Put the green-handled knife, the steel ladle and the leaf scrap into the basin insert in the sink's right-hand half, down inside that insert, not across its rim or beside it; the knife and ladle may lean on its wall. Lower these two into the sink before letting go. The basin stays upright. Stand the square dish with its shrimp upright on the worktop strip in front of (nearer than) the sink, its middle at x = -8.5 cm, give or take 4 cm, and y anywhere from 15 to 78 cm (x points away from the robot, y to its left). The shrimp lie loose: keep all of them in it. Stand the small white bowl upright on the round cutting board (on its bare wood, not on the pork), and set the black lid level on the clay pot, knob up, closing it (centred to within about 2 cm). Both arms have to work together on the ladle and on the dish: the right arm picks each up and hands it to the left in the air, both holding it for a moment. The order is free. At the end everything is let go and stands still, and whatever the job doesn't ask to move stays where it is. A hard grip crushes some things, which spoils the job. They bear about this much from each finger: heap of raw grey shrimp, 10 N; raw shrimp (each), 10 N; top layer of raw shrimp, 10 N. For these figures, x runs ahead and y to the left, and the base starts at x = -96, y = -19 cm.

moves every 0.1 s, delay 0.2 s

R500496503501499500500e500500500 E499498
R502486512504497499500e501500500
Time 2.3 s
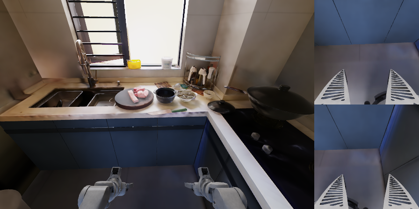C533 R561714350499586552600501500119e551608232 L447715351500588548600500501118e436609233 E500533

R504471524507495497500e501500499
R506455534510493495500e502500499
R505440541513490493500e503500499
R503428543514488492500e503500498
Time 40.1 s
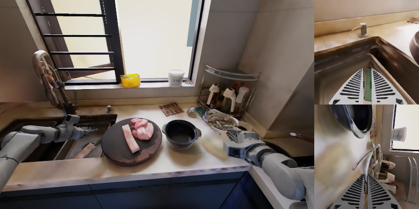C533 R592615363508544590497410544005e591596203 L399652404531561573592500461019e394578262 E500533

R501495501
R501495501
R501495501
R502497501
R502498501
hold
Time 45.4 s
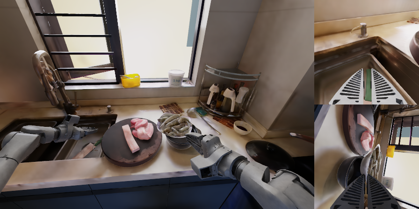C533 R534608350464541584473409532005e599591201 L399652404531561573592500461019e394578262 E500533

R482499496500495500496
R481500495500495500496e496505503
R481501495500496500496e495505503
R485501496500497501496
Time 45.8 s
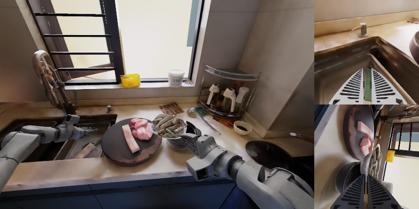C533 R528608349459541581471409531005e600591203 L399652404531561573592500461019e394578262 E500533

R485501497499497501496
R483501496499496500496
R481501495500495500496
R482500495500495500496
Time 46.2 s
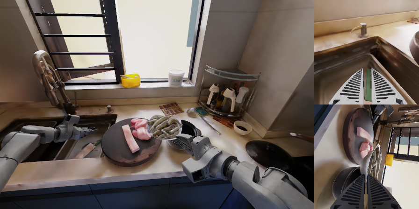C533 R523608348456541580470410530005e599593205 L399652404531561573592500461019e394578262 E500533

R482500495500495500496
R482501495499496500496
R481502494499496500496
R484500496500496500496
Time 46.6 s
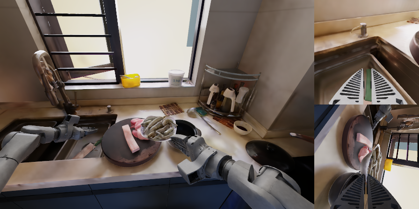C533 R517608346452541577467410528005e599594207 L399652404531561573592500461019e394578262 E500533

R485500496500496500496
R483501495499496500496
R482502495499495500496
R483500496500495500496
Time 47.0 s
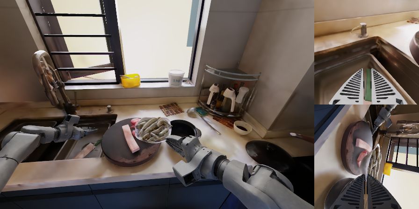C533 R511608345448541575466410526005e599595209 L399652404531561573592500461019e394578262 E500533

R482501494500496501496e494505505
R481501494499496501496e493506505
R482500495499496500496
R484499496500496500496
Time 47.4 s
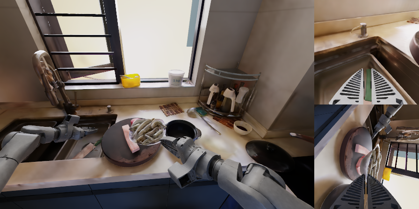C533 R506608343444541572464410524005e598597212 L399652404531561573592500461019e394578262 E500533

R484500496500496501496
R483500495500496500496
R482499495500495500496
R482499495500495500496
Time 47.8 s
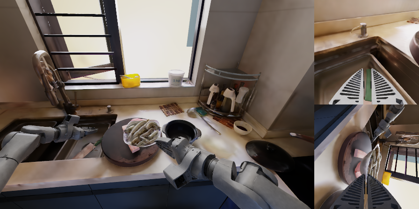C533 R500608342441541570463410522005e597598215 L399652404531561573592500461019e394578262 E500533

R482501495499496501496
R483501494499496501496
R485500496499496500496
R485500495499496500496
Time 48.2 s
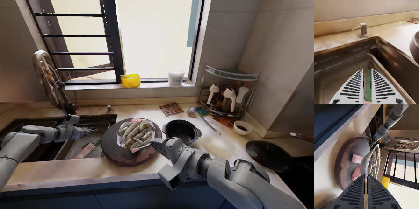C533 R495608341438541567462410520005e596600218 L399652404531561573592500461019e394578262 E500533

R487499496500497500496
R489500495499497501496
R490501496
R489501496499498500496
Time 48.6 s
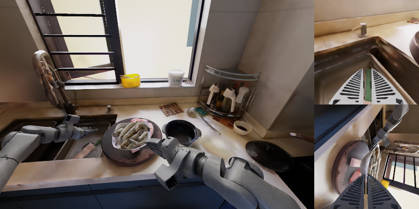C533 R491608340436541564461410518005e595601220 L399652404531561573592500461019e394578262 E500533

R489501496500498500496
R491500497500498500496
R491500496499497500496
R491500496
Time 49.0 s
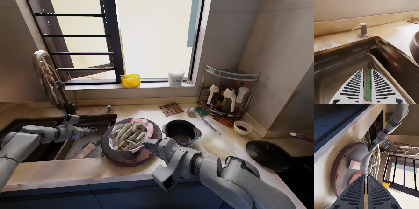C533 R488608340435541563460410517005e594602222 L399652404531561573592500461019e394578262 E500533

R491500496
R492500496500498501496
R494500497
R494501497
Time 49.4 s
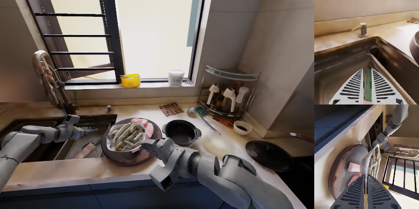C533 R486608339433542562460410517005e593603223 L399652404531561573592500461019e394578262 E500533

R494501497
R493500496499498500496
R494500497
R493500496
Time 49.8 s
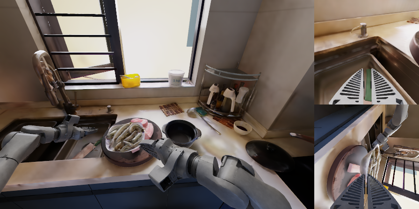C533 R485608339433541562459410516005e593603223 L399652404531561573592500461019e394578262 E500533

R493501495
R494500496499498501496
R494500497
R494500497
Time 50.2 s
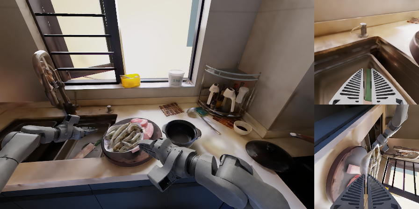C533 R484608338432542561459410516005e592603224 L399652404531561573592500461019e394578262 E500533

R494499498
R494500497500498500496
R495500498
R496500497
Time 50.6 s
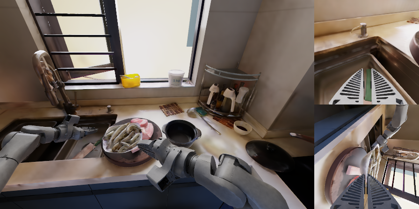C533 R483608338432541560459410515005e592603225 L399652404531561573592500461019e394578262 E500533

R497500497
R496501496
R496501496
R497500497
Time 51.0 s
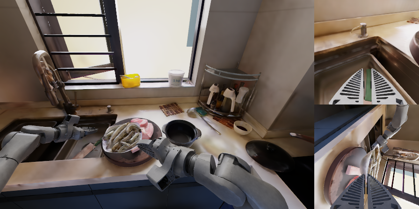C533 R483608338431541560459410515005e592603225 L399652404531561573592500461019e394578262 E500533

R499500499
hold
hold
hold
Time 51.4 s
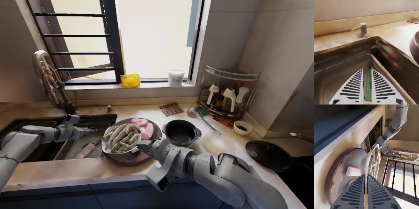C533 R482608338431542559459410515005e592603226 L399652404531561573592500461019e393578261 E500533

hold
L499500500501500501500e500501498
L496498497503501503500e499503492
L491495493506501506500e498505483
L487493487508502509500e497507474
L484490480509504511500e497507466
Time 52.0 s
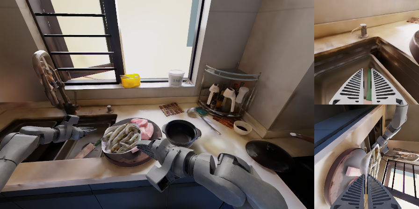C533 R482608338431542559459410515005e592603226 L397650404529559575592505460019e393579257 E500533

L484485475511505514500e496506459
L487479469513507516500e496503452
L491473462514508518500e496498446
L497468456514510521500e496493442
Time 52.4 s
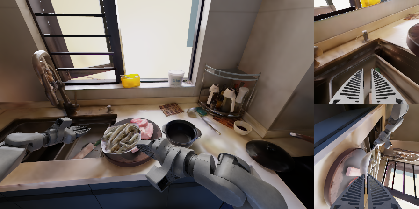C533 R482608338431542559459410515005e592603226 L389641396524551583586529458019e392580242 E500533

L508463450513513523500e496486440
L520459446513515523500e496479440
L533460443512518523500e497473443
L546463439510521523500e498467446
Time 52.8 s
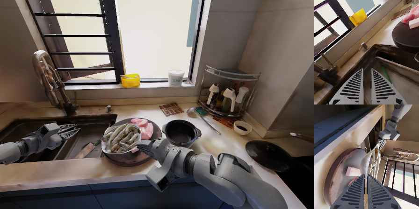C533 R482608338431542559459410515005e592603226 L389623379523539589565562456019e390575221 E500533

L557467437508523523500e498462451
L566474435506525521500e499458457
L571482433504526519500e499456464
L571489433502526517500e500456471
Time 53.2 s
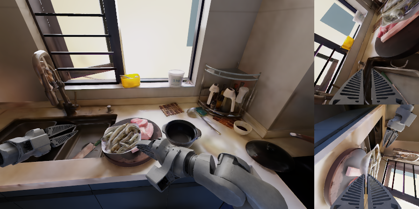C533 R482608338431542559459410515005e592603226 L409606356537537585526584453019e389562202 E500533

L568495434501525514500e500459477
L560500439500522511500e500463483
L549502447499519509500e501469488
L536503458498514506500e500477492
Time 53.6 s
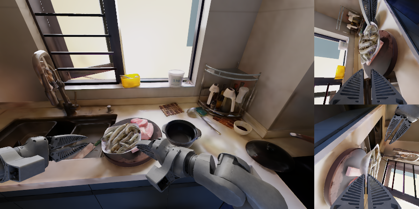C533 R482608338431542559459410515005e592603226 L435602332555544571491588453019e389547192 E500533

L522502474499509503500e500486496
L510502488499504501500e500494498
L503501496
L502500498
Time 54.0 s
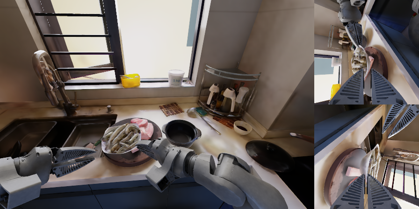C533 R482608338431542559459410515005e592603226 L444602321561548563480586453019e389540189 E500533

L502499499
hold
hold
hold
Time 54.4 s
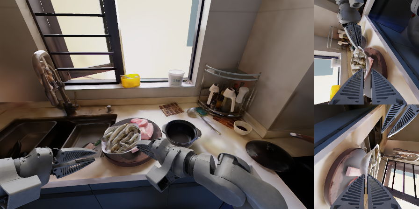C533 R482608338431542559459410515005e592603226 L445602320561548562480586453019e389540190 E500533

hold
L503502503
L505505506
L505507509501500499500
L505506510
L501504507
L501504507
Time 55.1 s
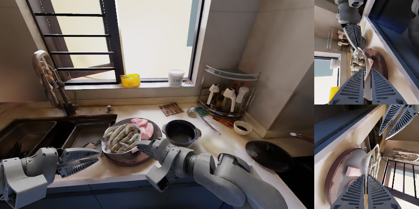C533 R482608338431542559459410515005e592603226 L448605322562547562481586453019e388541192 E500533

L502505508
L502504508
L502504507501500500491
L502504506500500500491
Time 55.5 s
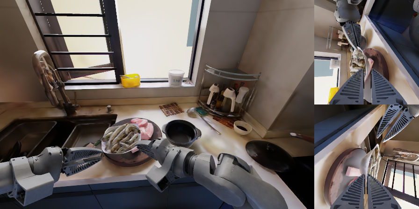C533 R482608338431542559459410515005e592603226 L449606324562547562481586454019e387543194 E500533

L502504506500499500495
L502503506
L502502505
L502502505
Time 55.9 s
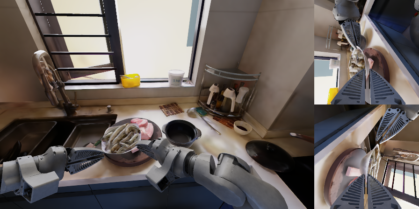C533 R482608338431542559459410515005e592603226 L450608326562547562481586453010e387544195 E500533

L502502504
L502502504
L502501504
L502501504
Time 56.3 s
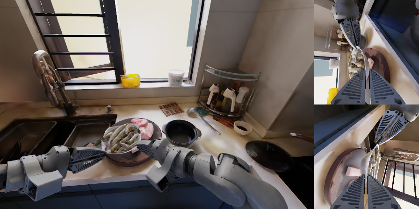C533 R482608338431542559459410515005e592603226 L451609327562547562481586453010e386544196 E500533

L501501503
L501501503
L501501504
L502501504
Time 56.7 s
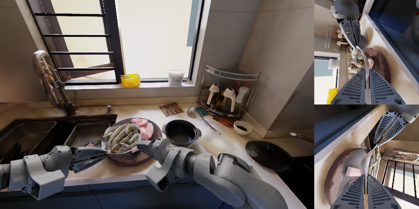C533 R482608338431542559459410515005e592603226 L452609327562547562481586453010e386545197 E500533

L501501503
L501501503
L501502503
L501502504
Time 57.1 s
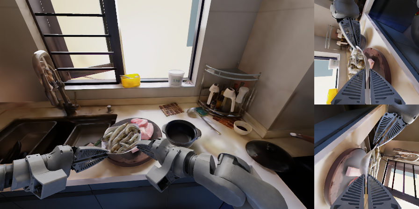C533 R482608338431542559459410515005e592603226 L453609328562547562481586453010e386545198 E500533

L501501504
L501501504
L501501503
L500500502501500500490
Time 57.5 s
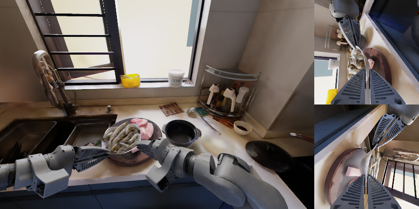C533 R482608338431542559459410515005e592603226 L453610329562547562481586453010e385546198 E500533

L500500502501500500490
L500501501500500500495
L499500501500500500495
L499500501500500500495
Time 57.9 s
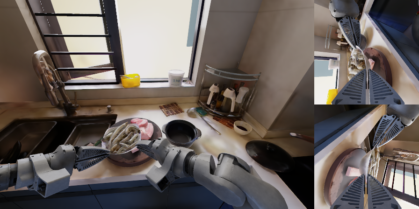C533 R482608338431542559459410515005e592603226 L453610329562547562481587454005e385546199 E500533

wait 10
R500500499500500500516
R500500499500500500516
R500501500500500500513
R501503500 L502498500
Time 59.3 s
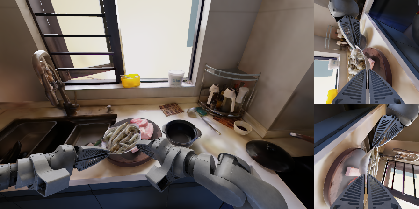C533 R482607338430541559459410515017e592603226 L453611329562547562481586453005e385546199 E500533

R501503500 L502499500
R501502500 L502499499
R501502500 L502499499
R504499496 L501498500
R508496492
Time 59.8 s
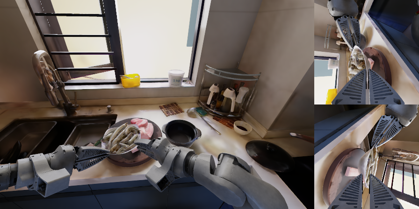C533 R482608338431541559459410515019e593603225 L453611329562547562481586454005e385546199 E500533

R510494489
R509496491
R507495492 L501499500502500499495
R507493492 L501499500503500498495
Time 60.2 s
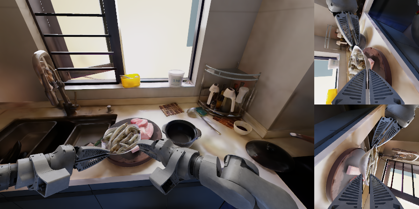C533 R485606335431541559459410515019e595601223 L453610329562547562481586454005e385546199 E500533

R507490492499500500540 L500500499503500498495
R507490492499500500540 L498499500503500498495
R506489494499501502540 L499499500503500498495
R505490495498501503540 L500500500503500499495
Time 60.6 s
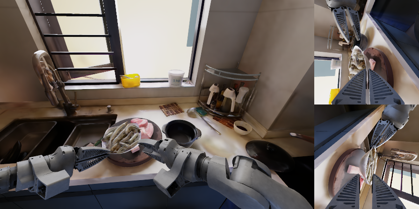C533 R488602332431542559459410515054e598600221 L453610329563543564483589457005e386548198 E500533

R504490496498501503540 L499500500503499499495
R504490496499501502530 L499499500503499498495
R503491496498501502515e495501494 L500499500503500498495
R503492497496502505506e491502490
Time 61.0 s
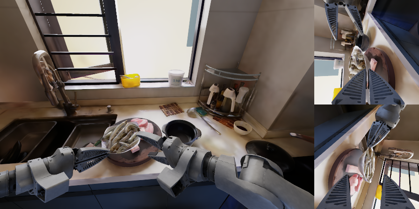C533 R490598331430540559462409517104e598599219 L453609330564539566485591461005e387549197 E500533

R502492497495503508500
R501493497495503508500
R501495498496503506500
R502494499496503507500
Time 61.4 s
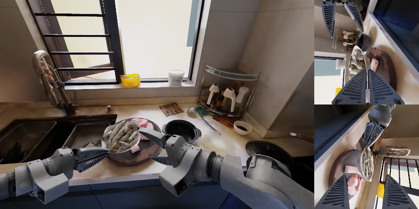C533 R491596330429538559470408524109e596599215 L453609330564538567485591462005e388550196 E500533

R502494499494504509500
R502495499494504509500
R502495500495504509500
R502496500495504509500e486499483
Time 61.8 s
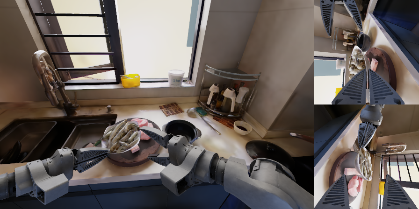C533 R491594329428535560481407531109e593598210 L453609330564538567486591462005e388550196 E500533

R502497499495504508500e485500485
R501496499495503507500
R501496499496502506500
R502496500497503506500
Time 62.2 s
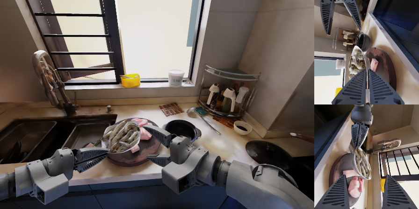C533 R491593329427531561493408538109e589598205 L453609330564538567486591462005e388551196 E500533

R502497500496503506500
R502498500496503506500
R502496500496502506500
R501497500497502504500
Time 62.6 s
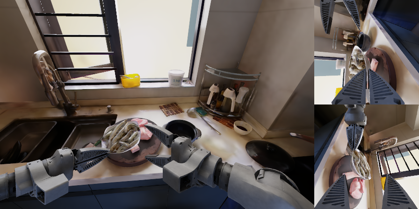C533 R492592329427529562501410543109e587597201 L453609330564538567486591462005e388551196 E500533

R502498501498502503500e488500492
R500498499497502505500e486499490
R500498498496502506500
R501497499496502506500
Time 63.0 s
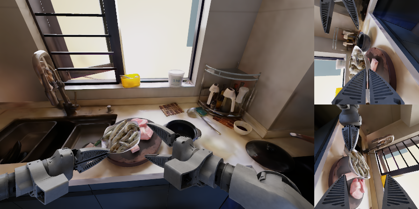C533 R492591329427527563507412546109e584597199 L453609330564538567486591462005e388551196 E500533

R502497500497503506500
R502498501498502504500
hold
hold
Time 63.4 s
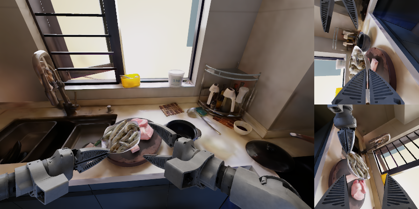C533 R492590328427524564515414549109e581596196 L453609330564538567486591462005e388551196 E500533

hold
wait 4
L494501499499499500495
L488501497499497501495
L484501496499496501495
